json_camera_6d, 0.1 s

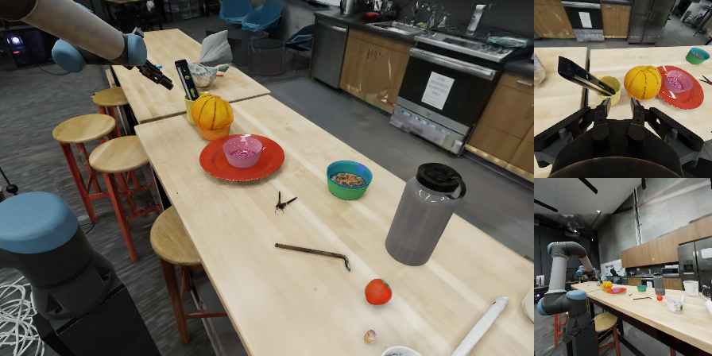R -331 -316 977, 68 44 59, 34 53 -78, 40. Camera 522, 0 -79 -61
{"arm": {"position": [-0.331, -0.316, 0.977], "rotation": [0.653, -0.729, -0.206, 0.342, 0.526, -0.779], "gripper": 0.040}}

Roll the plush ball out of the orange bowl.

{"arm": {"position": [-0.292, -0.221, 0.987], "rotation": [0.678, -0.688, -0.260, 0.286, 0.573, -0.768], "gripper": 0.040}}
